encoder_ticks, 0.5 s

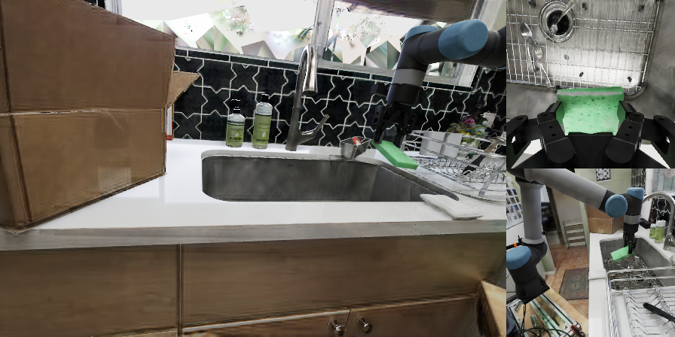R joints -229 -74 104 -115 -84 -8, 472 -296 124, 2 14 -99, -65 -75 -12, 62. Camera 427 519 241, 49 -81 -33, -83 -55 10
-554,1210,3234,737,1090,1954,62

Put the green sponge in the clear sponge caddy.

-601,1268,3128,687,1104,1685,22
